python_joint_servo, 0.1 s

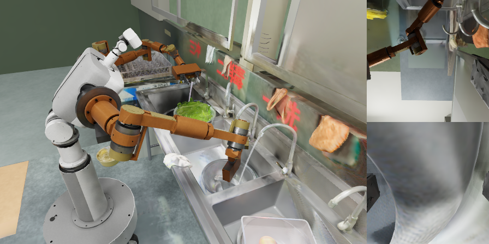R joints 22 65 -14 -51 77 55 -71, 588 -274 -196, 12 -5 -99, 83 56 7, 65. L joints -48 36 2 -107 -149 22 -119, 474 67 316, 0 -98 -21, 100 0 0, 61. Camera -18 -994 836, 31 76 -56, 93 -38 0
right.servo_j([0.385, 1.140, -0.241, -0.884, 1.351, 0.965, -1.243])
right.gripper.move(0.065)
left.servo_j([-0.846, 0.633, 0.037, -1.863, -2.597, 0.383, -2.082])
left.gripper.move(0.061)

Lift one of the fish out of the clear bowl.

right.servo_j([0.380, 1.142, -0.241, -0.880, 1.350, 0.961, -1.245])
right.gripper.move(0.063)
left.servo_j([-0.847, 0.635, 0.038, -1.857, -2.597, 0.385, -2.083])
left.gripper.move(0.060)
